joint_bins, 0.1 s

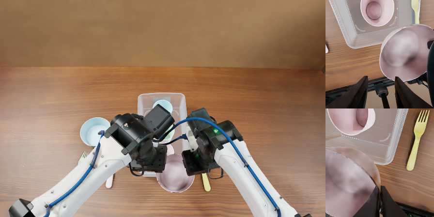R joints 22 88 77 -77 -10 9, 238 -120 164, -7 17 -98, 19 -96 -18, 4. L joints -44 100 101 -84 8 -34, 232 0 224, -3 -20 -98, -13 -97 20, 35. Camera 37 -8 933, 48 -2 -88, -1 -100 2

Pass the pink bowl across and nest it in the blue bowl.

128 128 128 128 128 128 0 128 128 128 128 128 128 95
